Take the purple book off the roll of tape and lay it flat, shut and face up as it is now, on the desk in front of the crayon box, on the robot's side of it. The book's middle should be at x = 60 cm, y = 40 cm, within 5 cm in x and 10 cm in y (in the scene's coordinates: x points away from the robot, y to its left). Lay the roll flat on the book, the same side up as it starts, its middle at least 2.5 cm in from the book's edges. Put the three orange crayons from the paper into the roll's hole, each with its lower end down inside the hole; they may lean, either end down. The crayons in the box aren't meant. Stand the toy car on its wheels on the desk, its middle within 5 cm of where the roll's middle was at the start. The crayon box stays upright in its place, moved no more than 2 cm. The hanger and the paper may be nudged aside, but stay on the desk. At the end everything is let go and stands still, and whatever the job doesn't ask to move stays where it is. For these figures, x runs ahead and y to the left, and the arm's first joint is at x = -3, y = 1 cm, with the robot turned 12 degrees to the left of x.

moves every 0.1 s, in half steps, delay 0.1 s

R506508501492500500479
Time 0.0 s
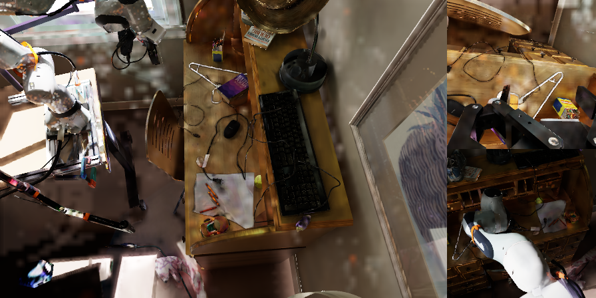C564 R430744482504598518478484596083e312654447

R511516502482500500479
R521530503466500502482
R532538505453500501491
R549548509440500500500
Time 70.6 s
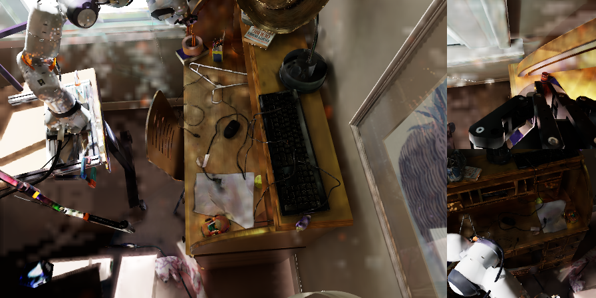C564 R454793584503589546600501493006e366684490

R509568475502508500494
R505566470501506498494
R503562468
R499556469
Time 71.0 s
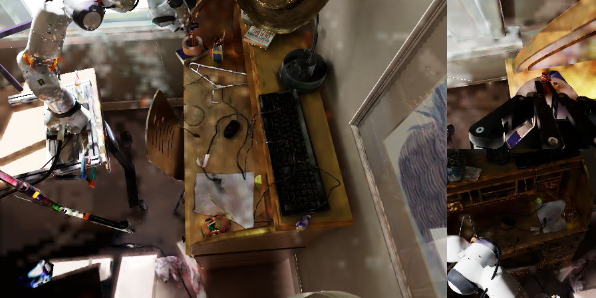C564 R455802581504589546600501490006e368688492

R494538475
R493520481
R492506485
R491498488
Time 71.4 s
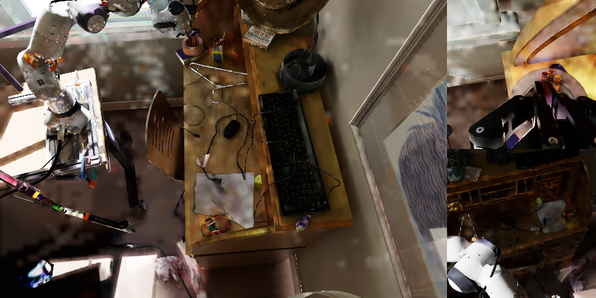C564 R455808579504589546599501490006e370691492

R491496488
R493498487
R490498486
R490496486
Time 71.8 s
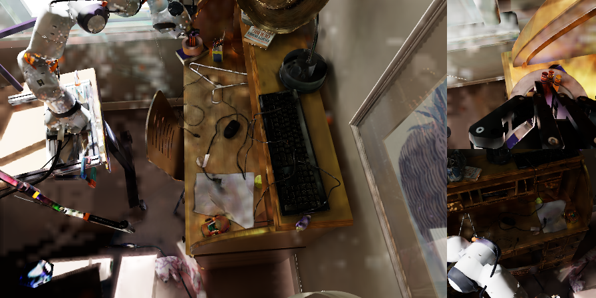C564 R455809579505588547599500489006e370691492

R491492490
R492490494
R496492499
R498496500
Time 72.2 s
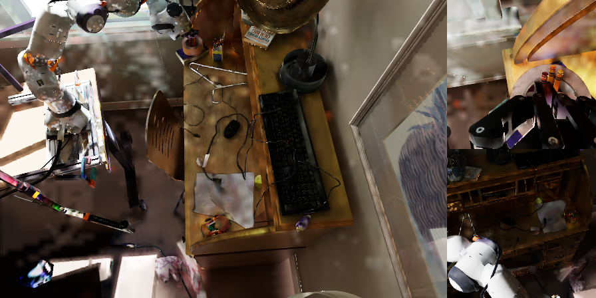C564 R454808578505588547599500489006e370689491

hold
R500504502
R502504501
R502504501
R502504501
R502504501
R502504501
R502504501
R502504501
R502502501500500500516
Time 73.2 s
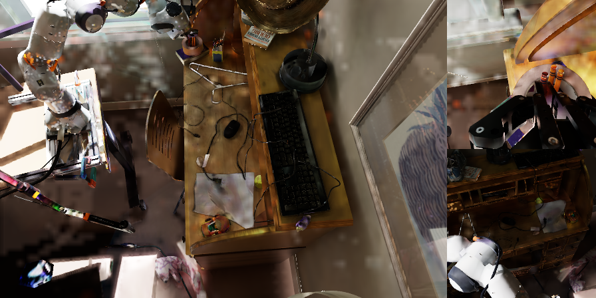C564 R454807578505588547599500489006e370689490

R502502501500500500516
R502502501500500500515
R502502501500500500507
R503484495
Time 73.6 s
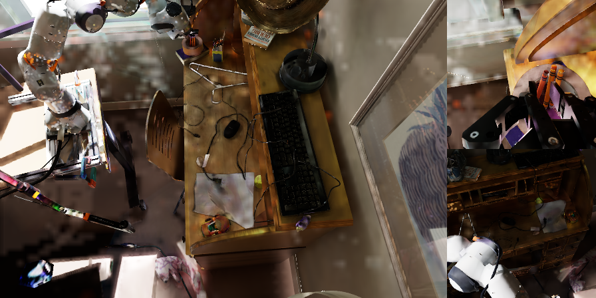C564 R454808578505588547599500489022e370689490

R502464491
R504438472500496500500
R503414454498494500500
R507416408493482504500
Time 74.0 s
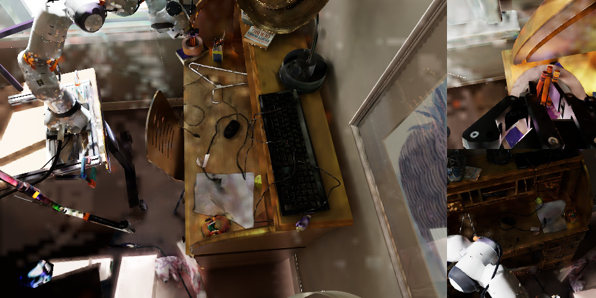C564 R456803577506588547599499489022e369687488

R508428369487472505500
R511448329481462507500
R514464308477458506500
R512476300474456504500
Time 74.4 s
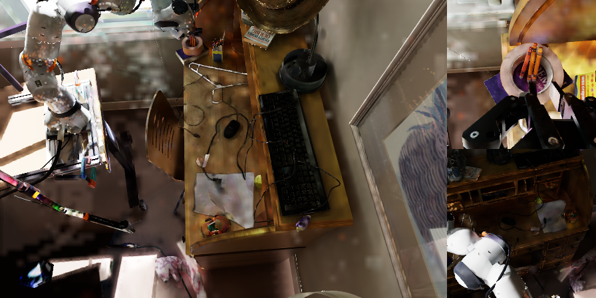C564 R460795561499590544600501501022e368681482

R509480303474454502500
R503484306475452500500
R500484309475452498500
R497486307476452495500
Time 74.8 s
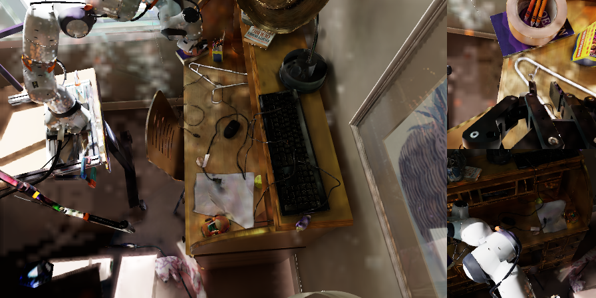C564 R465793533490594534597502523022e369678473

R495486306476452493500
R493486306476452493500
R491486305475452491500
R491486305475454491500
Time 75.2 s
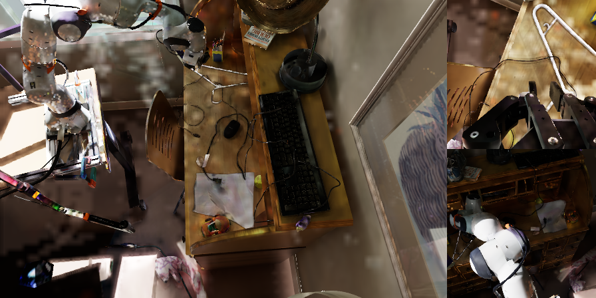C564 R468793502489597520588501547022e369675466

R489486305475454491500
R489486307477454491500
R489488307477454491500
R491488309477454491500
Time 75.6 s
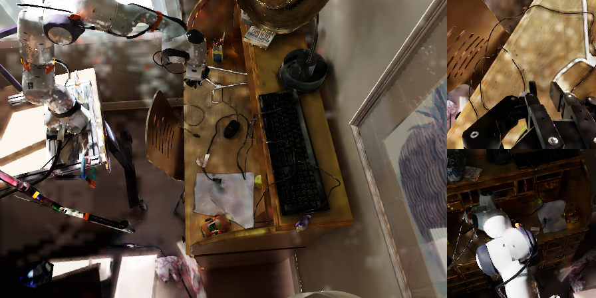C564 R469793478490599510578502563022e368673460

R495488308477452489500
R498488309476452487500
R500488311476452487500
R501488313478454487500
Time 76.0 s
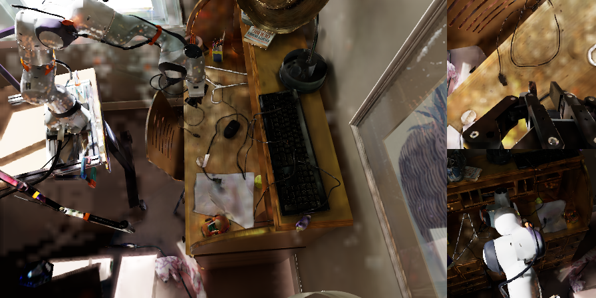C564 R471793449494600499562505578022e367672454

R501488315478454487500
R501488315479454489500
R501488315477454489500
R504490316477452489500
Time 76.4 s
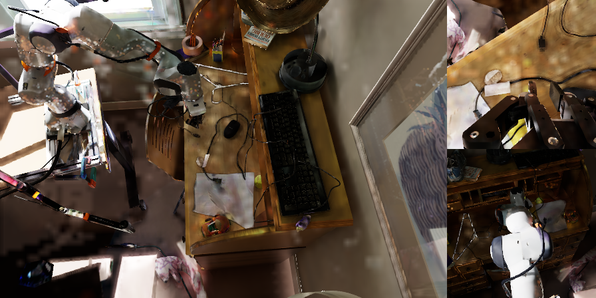C564 R473792418503599489542509590022e367672447

R507494315476452487500
R512500316478452487500
R513506314478452487500
R518510315480450486500
